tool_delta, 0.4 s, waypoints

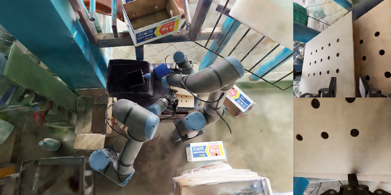R 291 1405 726, 27 91 32, -94 18 28, 0. L 214 1386 466, 57 60 56, -9 73 -68, 38. Camera 2031, 0 95 30, 100 0 0

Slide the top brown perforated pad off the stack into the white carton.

R500500500500500500501 L500504502500500500493
